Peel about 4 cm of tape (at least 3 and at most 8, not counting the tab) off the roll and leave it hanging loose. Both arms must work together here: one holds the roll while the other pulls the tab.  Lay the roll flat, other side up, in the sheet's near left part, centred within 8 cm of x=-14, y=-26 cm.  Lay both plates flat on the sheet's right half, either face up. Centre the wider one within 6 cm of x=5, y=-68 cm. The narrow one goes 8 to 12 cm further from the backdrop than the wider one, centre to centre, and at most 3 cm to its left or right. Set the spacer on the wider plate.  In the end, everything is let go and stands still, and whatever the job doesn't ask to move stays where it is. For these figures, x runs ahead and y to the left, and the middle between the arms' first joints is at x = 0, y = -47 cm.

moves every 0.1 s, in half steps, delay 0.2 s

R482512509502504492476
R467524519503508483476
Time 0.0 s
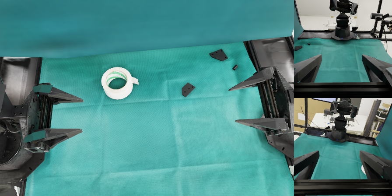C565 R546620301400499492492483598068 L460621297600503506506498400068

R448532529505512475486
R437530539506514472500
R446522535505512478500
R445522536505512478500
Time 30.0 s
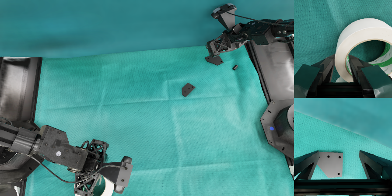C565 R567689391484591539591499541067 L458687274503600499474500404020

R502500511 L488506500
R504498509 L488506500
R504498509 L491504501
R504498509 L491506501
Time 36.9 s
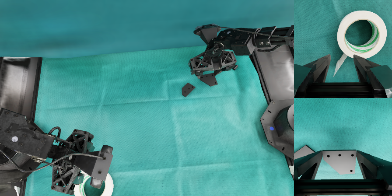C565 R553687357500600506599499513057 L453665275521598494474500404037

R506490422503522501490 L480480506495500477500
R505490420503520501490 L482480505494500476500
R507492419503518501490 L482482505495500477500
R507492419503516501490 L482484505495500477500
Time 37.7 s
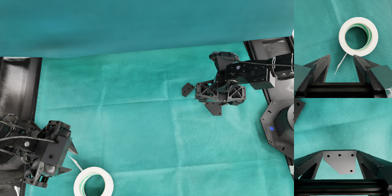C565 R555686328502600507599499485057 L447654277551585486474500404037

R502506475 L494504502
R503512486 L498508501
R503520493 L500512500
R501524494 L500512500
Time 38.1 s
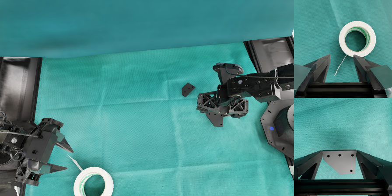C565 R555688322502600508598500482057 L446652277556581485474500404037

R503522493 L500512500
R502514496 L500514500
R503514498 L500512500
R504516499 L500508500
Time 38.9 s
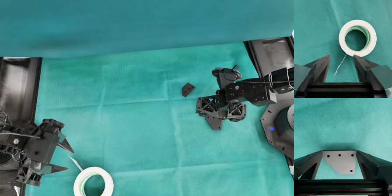C565 R555693321501600508598500481057 L446654277555582485474500404037

R504508499
R504506499
R504504499501500497514
R504502499502500499511
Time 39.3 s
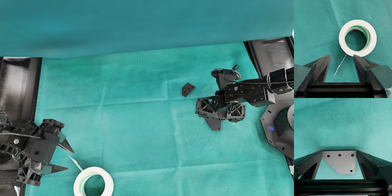C565 R555694321501600508598500482057 L446654277555582485474500404037

R504504499500500500510
hold
hold
hold
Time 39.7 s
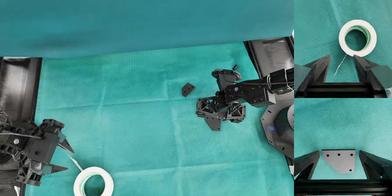C565 R556694321501600508598500481067 L446654277555582485474500404037

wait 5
R498482504499504498500
R497466509499506498500
R480454525499514503487
R467452538499522506487
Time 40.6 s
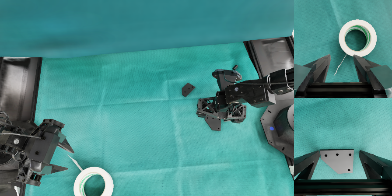C565 R557693321504600507598498480067 L446654277555582485474500404037

R457464552499532506492
R451474563497538507500
R448486570497540507500
R445488574497542507500
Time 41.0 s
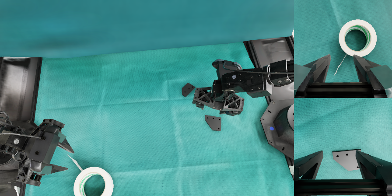C565 R551688328503600506594499466055 L446654277555582485474500404037

R460490552498530504500
R459490551498528504500
R456490553496528505500
R457490555497526507500
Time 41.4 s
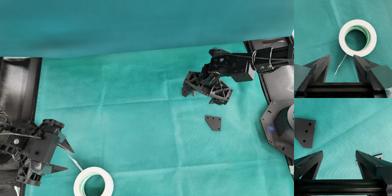C565 R545687337503600503586499448055 L446654277555582485474500404037

R465494549499524506500
R470496541499520506500
R472496535499516503500
R476494530499514503500
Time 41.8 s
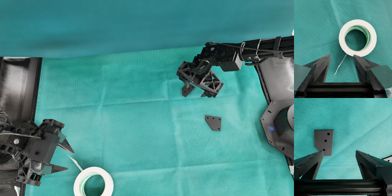C565 R539688345501600500578499437055 L446654277555582485474500404037

R478494524501512504500
R485492517501508504500
R485494517501506504500
R485496517501508504500
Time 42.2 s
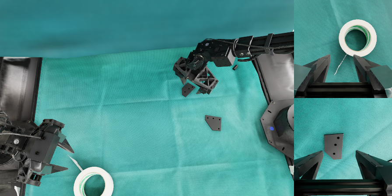C565 R537689348502600499575498433055 L446654277555582485474500404037

R485498517502508503500
R483500518502508503500
R484498515502506503500
R488492515503504505500
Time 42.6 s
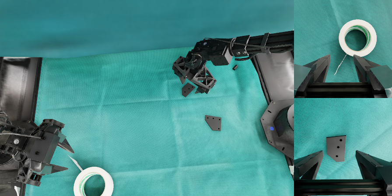C565 R536691349502600498573497431055 L446654277555582485474500404037

R490490511503504505500
R492488510501504504500
R492488510
R492488510
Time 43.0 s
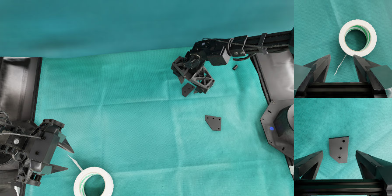C565 R536691350501600498572498431055 L446654277555582485474500404037

R493488507
R495492503
R497494502
R497494502
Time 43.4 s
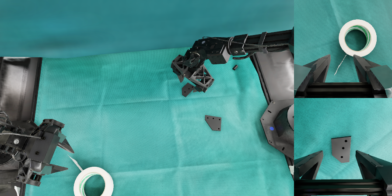C565 R535690351501600499572498430055 L446654277555582485474500404037

R498494501
R498494501
R498496501
hold
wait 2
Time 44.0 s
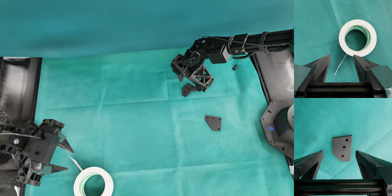C565 R535690351500600499571500430055 L446654277555582485474500404037

R503508498
R505516497500504500500
R506516494
R509522492
R510524493
R510526493
R510528493
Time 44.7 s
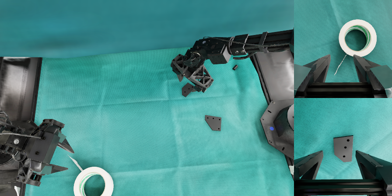C565 R534691351498600500570501429055 L446654277555582485474500404037

R512534492
R511528491
R512524492
R512520492
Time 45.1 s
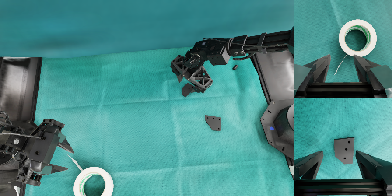C565 R534692351498600500570502429055 L446654277555582485474500404037

R512520492
R512520492
R509518492
R507514493
R504508495
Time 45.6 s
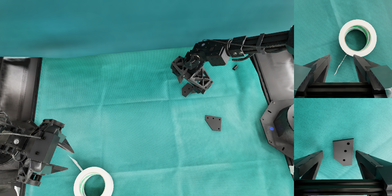C565 R535694351499600499570500429055 L446654277555582485474500404037

R502506496
hold
hold
hold
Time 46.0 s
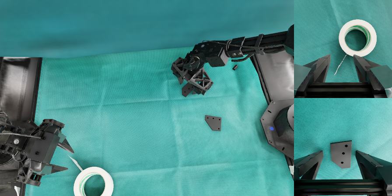C565 R535695351500600499570500429055 L446654277555582485474500404037

R501502497502500499460
R501502497502500499460
R502502499500498500460
R502502499500498500467
R499502498500498500467
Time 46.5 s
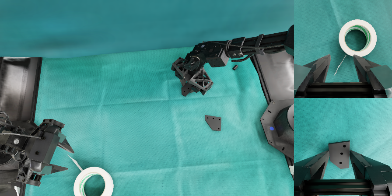C565 R535695351500600499570500428034 L446654277555582485474500404037

R499502498500498500467
R501482497
R503464493
R509448473501496502490
R512438452502494503490
R516452432502490503490
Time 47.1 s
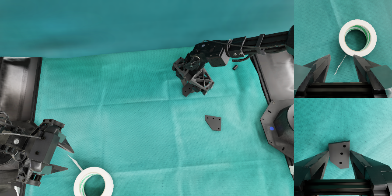C565 R537692349501600499570498429034 L446654277555582485474500404037

R519470423501488502490
R523480423501488502490
R523484423502488503490
R522486421502486503490
